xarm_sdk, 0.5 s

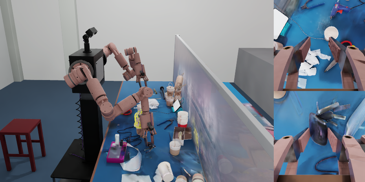R 453 -459 44, 14 -21 -97, -79 -61 1, 38. L 370 136 205, 26 -43 -87, -87 -50 -1, 41. Camera 510 -1775 870, -10 93 -34, 99 10 0
right.set_servo_cartesian([453.3, -458.9, 44.3, 179.1, -14.5, -52.1])
right.set_gripper_position(402)
left.set_servo_cartesian([369.6, 135.7, 204.5, -179.2, -29.9, -60.4])
left.set_gripper_position(423)

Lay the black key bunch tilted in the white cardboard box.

right.set_servo_cartesian([472.6, -398.4, 87.5, 173.6, -9.1, -4.2])
right.set_gripper_position(283)
left.set_servo_cartesian([369.6, 135.6, 204.6, -179.1, -29.9, -60.5])
left.set_gripper_position(442)
